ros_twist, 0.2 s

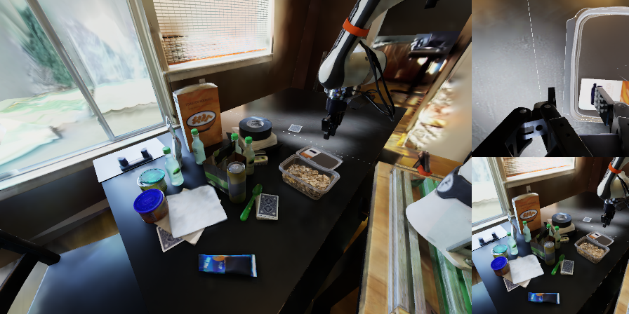R 310 -328 90, -9 3 -100, 28 96 0, 45. Camera 253 430 467, 49 -63 -60, -80 -59 -4

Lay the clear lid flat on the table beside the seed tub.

twist: {linear: {x: 0.001, y: 0.002, z: 0.015}, angular: {x: -0.02, y: -0.01, z: 0.00}}
gripper: {position: 0.046}
